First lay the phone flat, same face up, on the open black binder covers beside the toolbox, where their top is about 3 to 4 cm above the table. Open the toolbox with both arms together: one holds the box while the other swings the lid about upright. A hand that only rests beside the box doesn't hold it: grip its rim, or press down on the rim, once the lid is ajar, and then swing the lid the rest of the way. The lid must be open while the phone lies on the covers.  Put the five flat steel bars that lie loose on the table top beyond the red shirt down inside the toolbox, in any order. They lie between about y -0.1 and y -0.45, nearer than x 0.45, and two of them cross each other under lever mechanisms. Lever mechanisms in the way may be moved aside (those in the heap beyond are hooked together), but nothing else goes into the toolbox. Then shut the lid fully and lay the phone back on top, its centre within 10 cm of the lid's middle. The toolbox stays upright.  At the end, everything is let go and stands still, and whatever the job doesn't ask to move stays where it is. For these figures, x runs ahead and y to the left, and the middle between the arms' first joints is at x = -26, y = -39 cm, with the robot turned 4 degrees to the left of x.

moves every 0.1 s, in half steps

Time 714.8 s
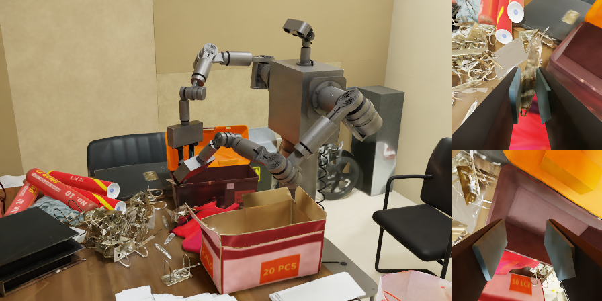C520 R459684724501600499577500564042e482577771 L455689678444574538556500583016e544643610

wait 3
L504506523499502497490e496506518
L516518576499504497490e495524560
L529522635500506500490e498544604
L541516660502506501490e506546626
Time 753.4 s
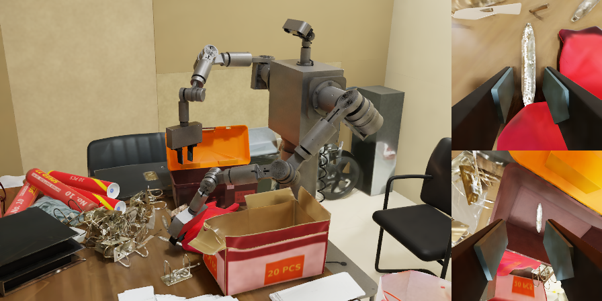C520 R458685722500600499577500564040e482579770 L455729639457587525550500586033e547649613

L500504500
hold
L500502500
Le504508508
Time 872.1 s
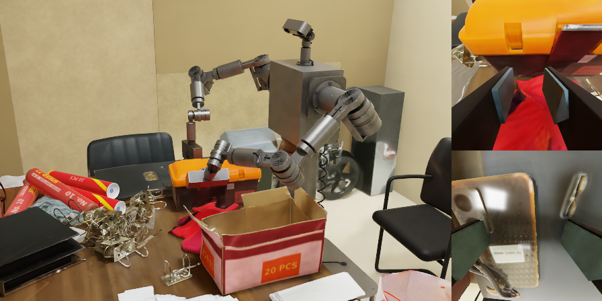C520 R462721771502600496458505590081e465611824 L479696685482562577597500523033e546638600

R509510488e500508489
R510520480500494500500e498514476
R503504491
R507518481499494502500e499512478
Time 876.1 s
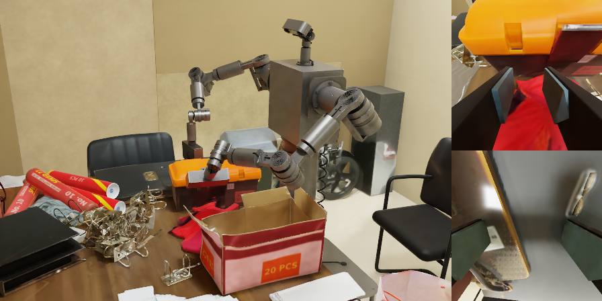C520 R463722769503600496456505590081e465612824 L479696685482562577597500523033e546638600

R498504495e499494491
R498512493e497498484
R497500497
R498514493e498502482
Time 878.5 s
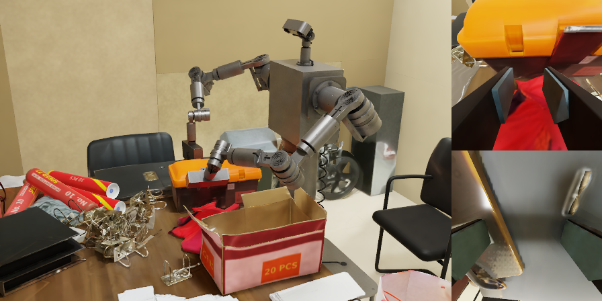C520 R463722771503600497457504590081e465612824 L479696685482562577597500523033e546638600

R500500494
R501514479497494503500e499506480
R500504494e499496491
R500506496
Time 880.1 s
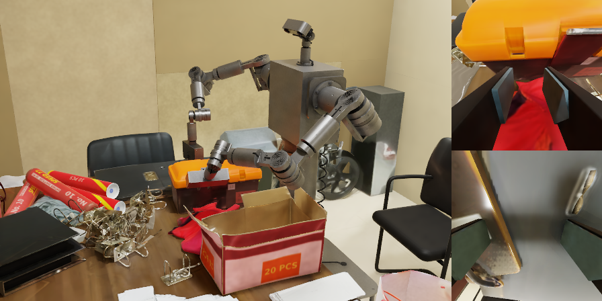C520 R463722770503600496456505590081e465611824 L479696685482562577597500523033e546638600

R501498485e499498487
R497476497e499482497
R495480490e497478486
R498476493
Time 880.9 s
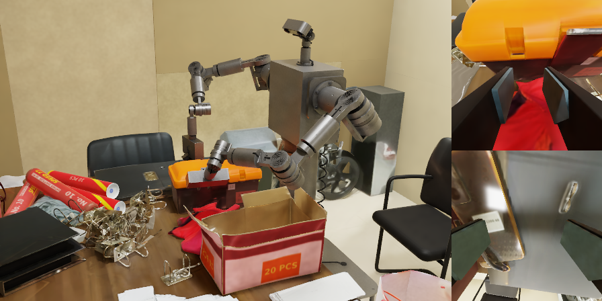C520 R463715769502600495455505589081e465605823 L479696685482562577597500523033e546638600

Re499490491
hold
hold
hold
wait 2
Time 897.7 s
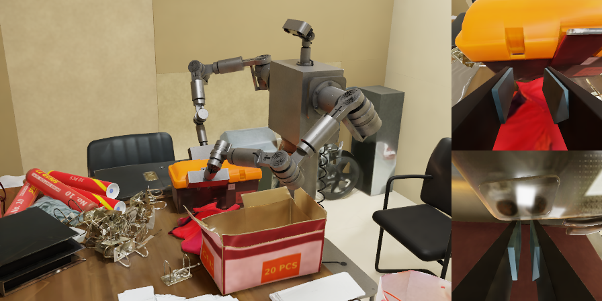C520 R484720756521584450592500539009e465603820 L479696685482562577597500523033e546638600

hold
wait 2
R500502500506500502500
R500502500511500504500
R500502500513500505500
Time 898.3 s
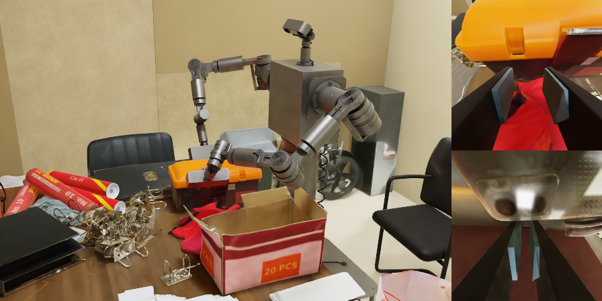C520 R484721757519587455592500539009e465600815 L479696685482562577597500523033e546638600

R499502497512498507500
R498502499512498507500
R498500499512500507500
R499500497512500507500
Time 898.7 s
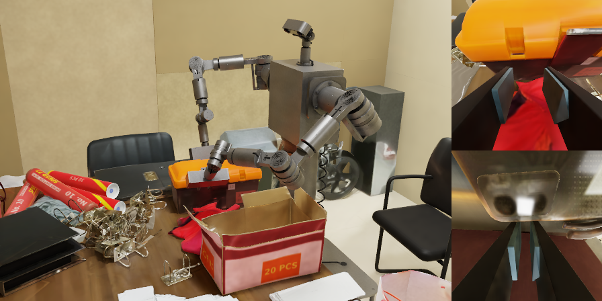C520 R483721757516591463592500539009e466595803 L479696685482562577597500523033e546638600

R501502496513498505500
R501502496513498505500
R499500497512500507500
R499500497512500507500
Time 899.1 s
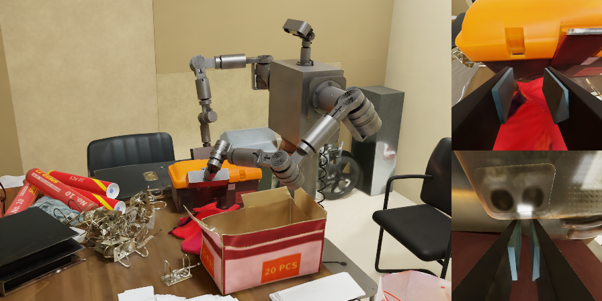C520 R484722757512596473592499539009e470591789 L479696685482562577597500523033e546638600

R501500498513498505500
R498500506509498503500
R495500513
R494502517502500501500
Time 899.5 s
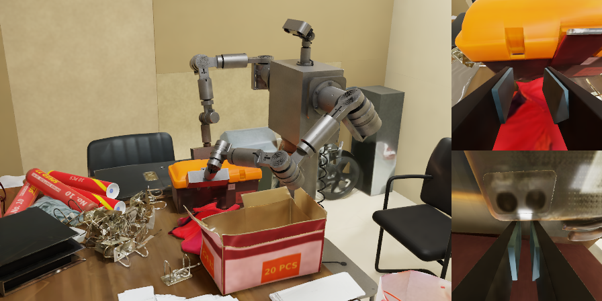C520 R483722758509597478592500539009e473589782 L479696685482562577597500523033e546638600

R494502517504502501500e504496495
R497500509e505496491
R497500509
R497500514502498501500
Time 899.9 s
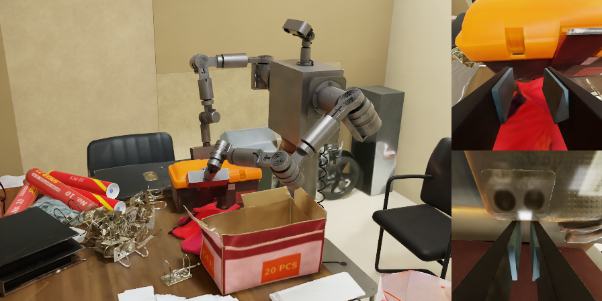C520 R482722761509598480592499539009e473589782 L479696685482562577597500523033e546638600

R498500512e505498493
R497488501
R500476496
R498484495
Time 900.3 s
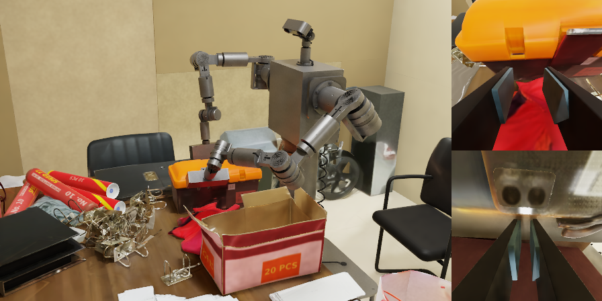C520 R481720761508598480592500540009e474586783 L479696685482562577597500523033e546638600

R500484496
R500476496
R498484495
R499496497
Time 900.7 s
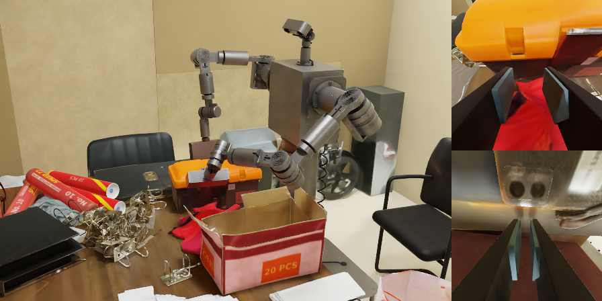C520 R481716761508598480592500540009e475583783 L479696685482562577597500523033e546638600

hold
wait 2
R502500501e500500500
R506500500499496497500e497500509
R511498500498490495500e490502522
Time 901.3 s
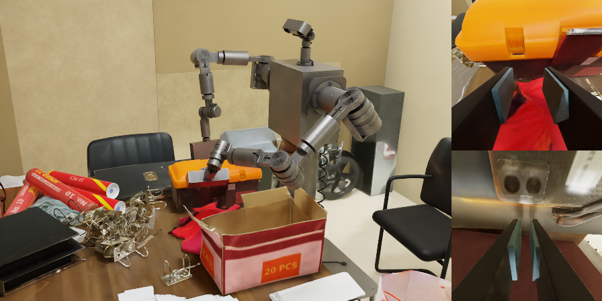C520 R483716761511597480591499542009e474583784 L479696685482562577597500523033e546638600

R513494500496486492500e486502533
R509492503496482492500e481504544
R504492508498480493500e481506551
R498492512498478495500e481508557
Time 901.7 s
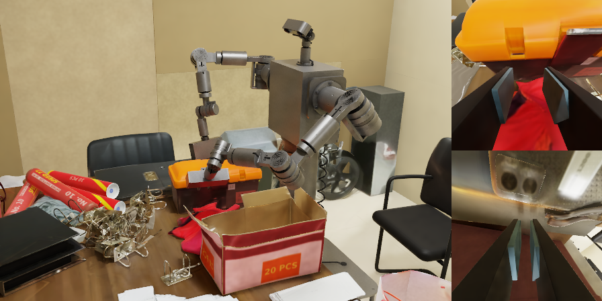C520 R484714762519596481583495555009e470584793 L479696685482562577597500523033e546638600

R486490516498476499500e484506560
R475490521499478504500e485506563
R466490524500480506500e487506563
R457490529501482509500e490506560
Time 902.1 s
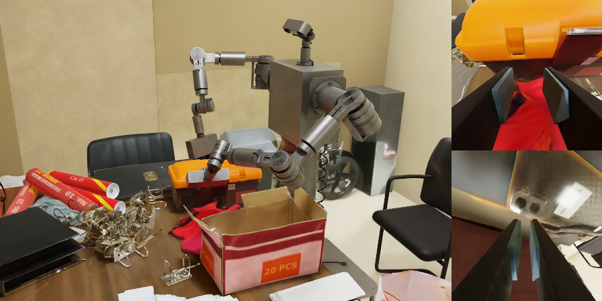C520 R479712766519597484573497569009e467586806 L479696685482562577597500523033e546638600

R452490527500484511500e494506557
R452490527502488511500e496504550
R457492524502490511500e498504540
R466494517501494509500e500502530
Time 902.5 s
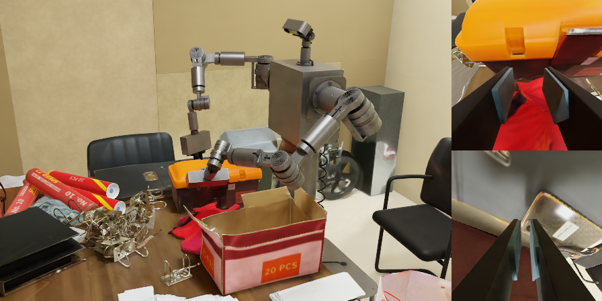C520 R469710772512598487566502575009e467587816 L479696685482562577597500523033e546638600

R479496511500498506500e500502517
R492498504e500500506
hold
hold
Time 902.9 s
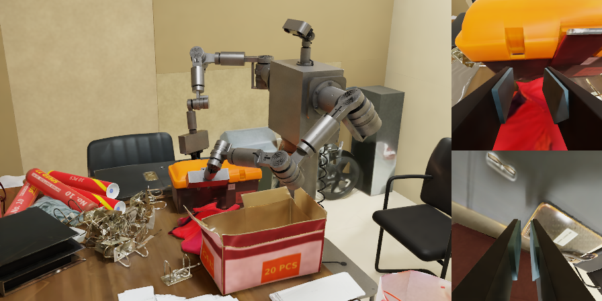C520 R466710773509599487565504576009e467587818 L479696685482562577597500523033e546638600

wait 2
R502502501500494500500e500504500
R506506500502480501500e497510501
R510508497503464503500e496520500
R510512495502450505500e495526502
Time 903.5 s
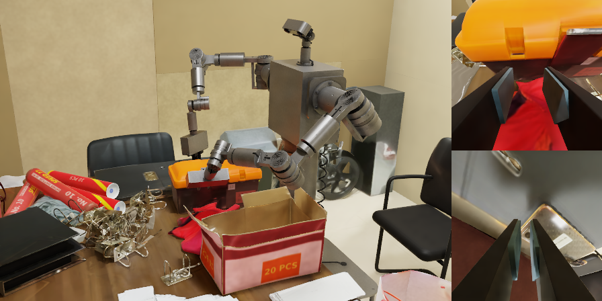C520 R468711773510599490548504588009e466590818 L479696685482562577597500523033e546638600

R509514493502438505500e493532502
R505514493502434507500e493536502
R501514492501434509500e494536504
R495512492503436510500e494538504
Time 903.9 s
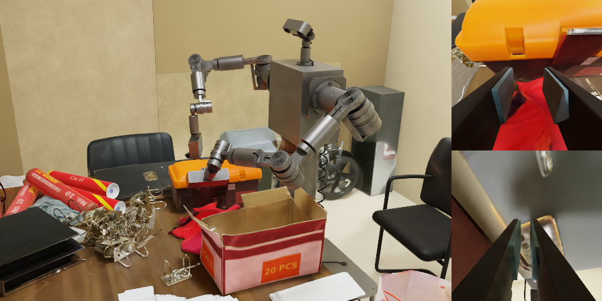C520 R468714771506600497499504600009e465597819 L479696685482562577597500523033e546638600

R489510494503442510500e497534503
R490508492502452507500e499530504
R491506495502466507500e499522504
R495504496500478504500e499514502
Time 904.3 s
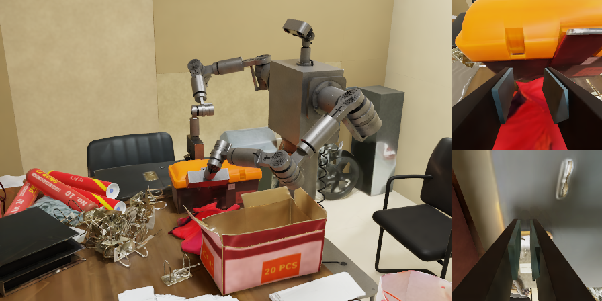C520 R466716770501600499467501594009e464602819 L479696685482562577597500523033e546638600

R499502497502492501500e500506500
hold
hold
hold
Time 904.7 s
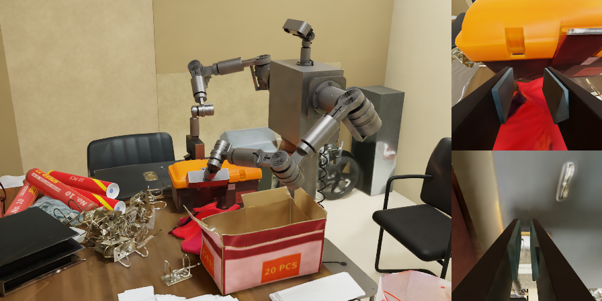C520 R465716770501600500465500594009e464603820 L479696685482562577597500523033e546638600

hold
R500504500500500500517
R500508500500500500517
R500508500500500500507
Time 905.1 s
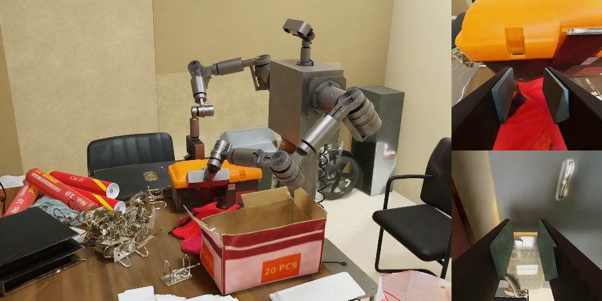C520 R465717771501600500465500594025e464604820 L479696685482562577597500523033e546638600

R500506500500500500520
R502508501500500500519
R502508501500500500507
R500506500
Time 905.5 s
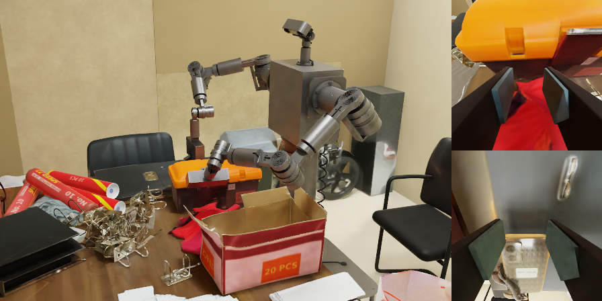C520 R465718771501600500465500594045e464605819 L479696685482562577597500523033e546638600

R500506500500500500519
R500506500500500500519
R500506500500500500507
R500504500
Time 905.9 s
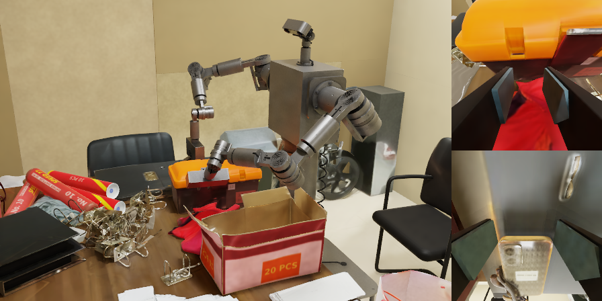C520 R465719771501600500465500594064e464606819 L479696685482562577597500523033e546638600

R500504500
R500504500
R502504501500500500518
R500506500500500500518
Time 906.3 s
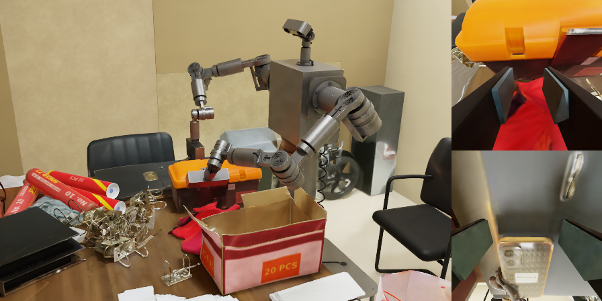C520 R465720771500600500465500594079e464606819 L479696685482562577597500523033e546638600

R500506500500500500506
R500504500
R500504500
R500504500
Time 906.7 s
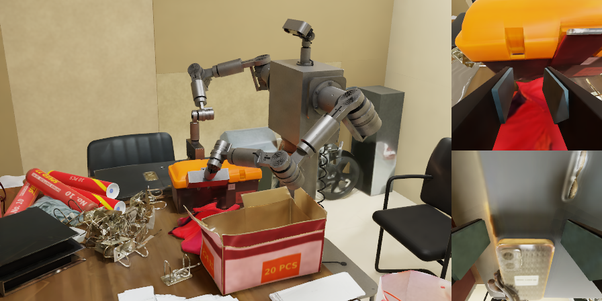C520 R465721771500600500465500594082e464607819 L479696685482562577597500523033e546638600

hold
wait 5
R503506499
R503510499
R504512501
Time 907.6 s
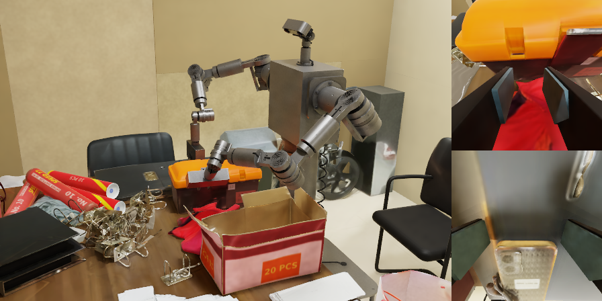C520 R466722771500600500465500594082e464608818 L479696685482562577597500523033e546638600

R502508501
R504504501
R507500503
R509500503
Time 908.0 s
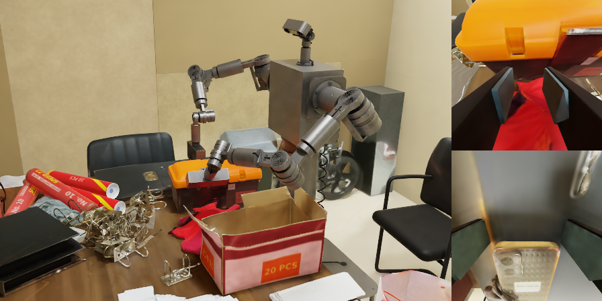C520 R466723771500600500465500594082e464609818 L479696685482562577597500523033e546638600

R505500504
R505500504
R506500502
R506500502
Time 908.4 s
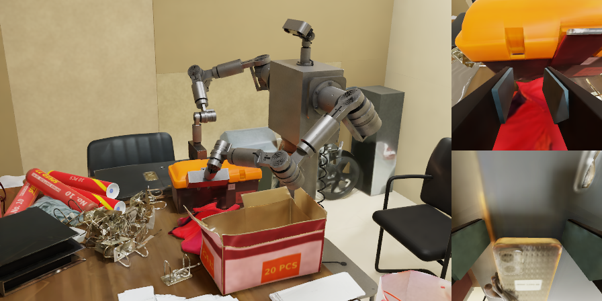C520 R468723771500600500465500594082e464609819 L479696685482562577597500523033e546638600

R506500502
R506500502
R506500502
R506500502
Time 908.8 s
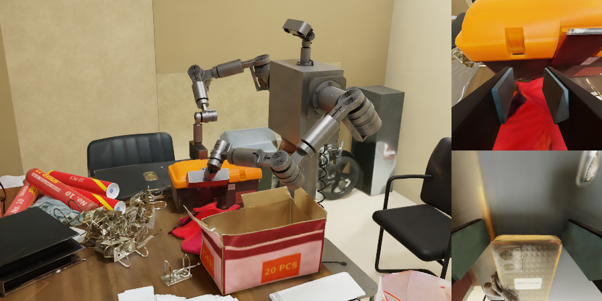C520 R469723771500600500465500594082e464609819 L479696685482562577597500523033e546638600

R504500501
R504500501
R506500502
R506500502
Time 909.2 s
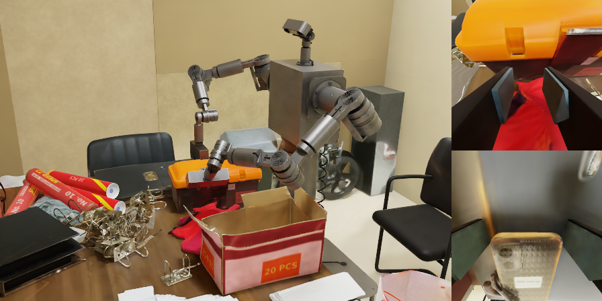C520 R470723771500600500465500594082e464609819 L479696685482562577597500523033e546638600

R506500502
hold
hold
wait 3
R503500503
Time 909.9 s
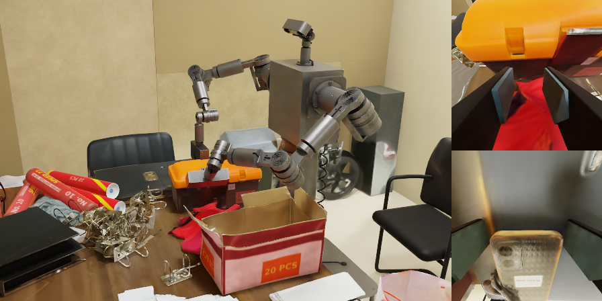C520 R470723772500600500465501594082e464609819 L479696685482562577597500523033e546638600

R505500504
R506502502500498500500
R504502501
R504500501
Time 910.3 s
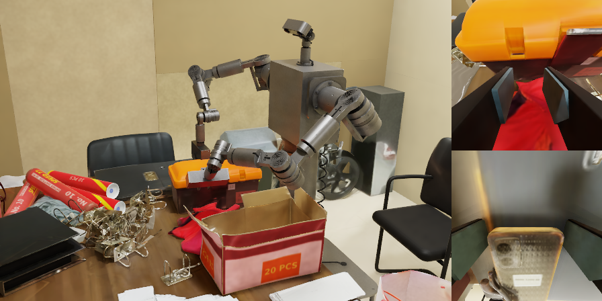C520 R471723772500600499464501593082e465609820 L479696685482562577597500523033e546638600

R506500502
R504500501
R504500501
R504500501
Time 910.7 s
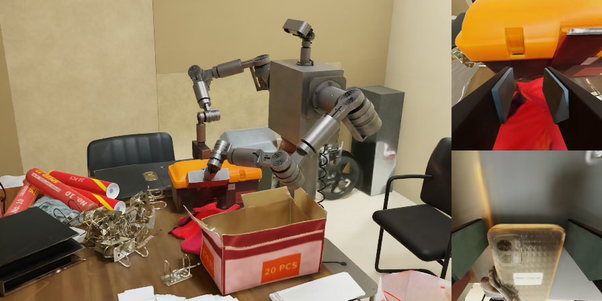C520 R472723772500600499464501593082e465609820 L479696685482562577597500523033e546638600

R503500503
R506500502500498500500
R506500502
R506500502
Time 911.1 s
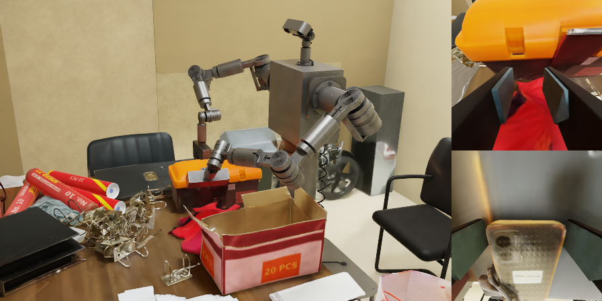C520 R473723773500600499463501593082e465609820 L479696685482562577597500523033e546638600

R504500501
hold
hold
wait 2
R505500504
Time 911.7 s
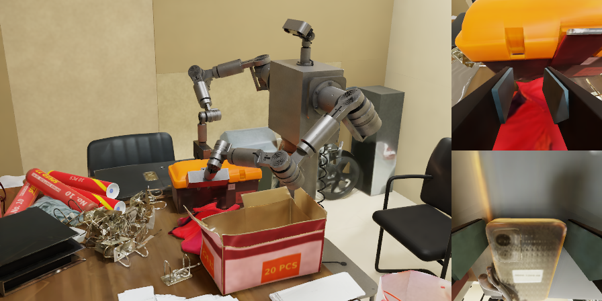C520 R474723773500600499463501593082e465609821 L479696685482562577597500523033e546638600

R509500505
R511500506
R509500503
R509500503
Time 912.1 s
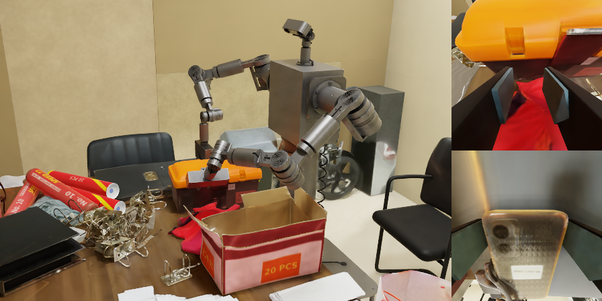C520 R476723774500600499463501593082e465610822 L479696685482562577597500523033e546638600

R507500503
R507500503
R507500503
R506500502
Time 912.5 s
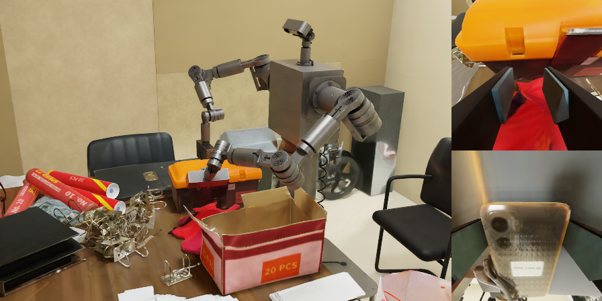C520 R477723774500600499463501593082e465610822 L479696685482562577597500523033e546638600

R506500502
R504502501
R503502503
R504500501
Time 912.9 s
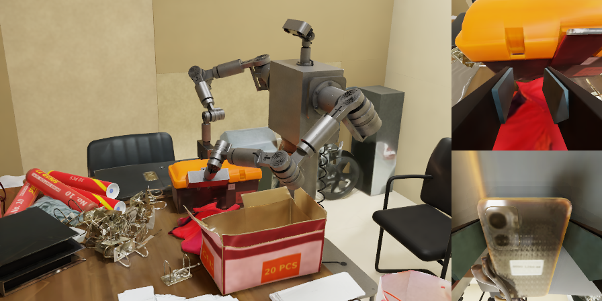C520 R478723775500600499463501593082e465610822 L479696685482562577597500523033e546638600

R506500502
R506500502
R506500502
R504500501
